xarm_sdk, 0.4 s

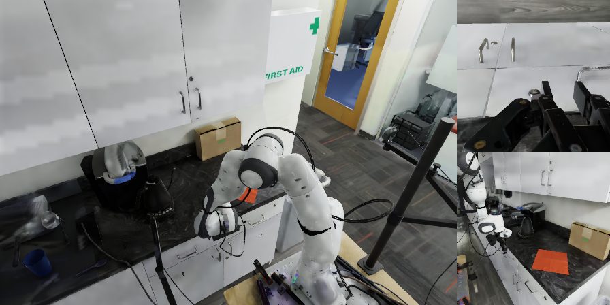R 417 250 201, 15 9 -98, -4 100 8, 31. Camera -352 551 1360, 71 -36 -61, -46 -89 0
arm.set_servo_cartesian([416.8, 250.2, 200.8, 175.1, 8.8, -178.4])
arm.set_gripper_position(300)

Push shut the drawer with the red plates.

arm.set_servo_cartesian([419.2, 250.8, 197.3, 175.3, 8.8, -178.4])
arm.set_gripper_position(297)
